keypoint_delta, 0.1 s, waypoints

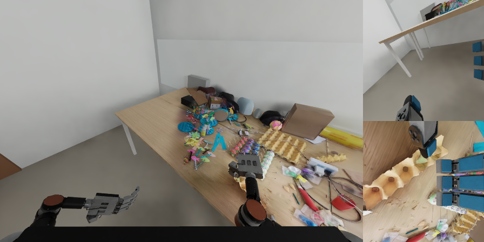R 352 651 384, 23 97 -9, -79 14 -60, 13, tips -98 -71 132, -87 -92 122, -62 -110 119, -37 -125 115. L -432 822 333, -28 37 88, 96 5 28, 144, tips -104 36 147, -157 205 127, -127 221 126, -94 234 127. Base. Camera 729, 0 58 81, 100 0 0

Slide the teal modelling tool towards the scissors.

R515500504503499505497501499t500500500i501501499 L500500500504500502495499499t500500500r500500500 B500500500
